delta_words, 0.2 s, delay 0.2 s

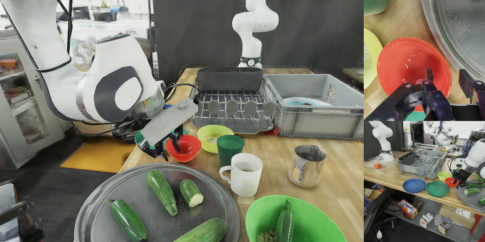R -49 364 495, 26 95 19, -77 32 -55, 40. Camera 408, -2 46 89, 100 5 0

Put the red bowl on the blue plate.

R left 2 up 2 away 1 tipaway 0 close 1
